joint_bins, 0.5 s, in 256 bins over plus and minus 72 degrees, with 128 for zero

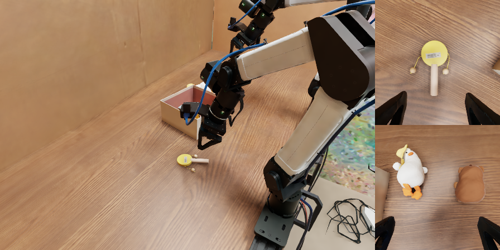R joints -3 82 72 -50 0 1, 361 -269 209, 49 -3 -87, -6 -100 0, 91. L joints -24 77 45 -42 -17 -47, 260 186 93, 35 16 -92, 42 -91 0, 63. Camera -2 675 541, 44 -68 -58, -84 -54 0

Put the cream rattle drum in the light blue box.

128 128 128 128 128 128 252 128 128 128 128 128 128 176
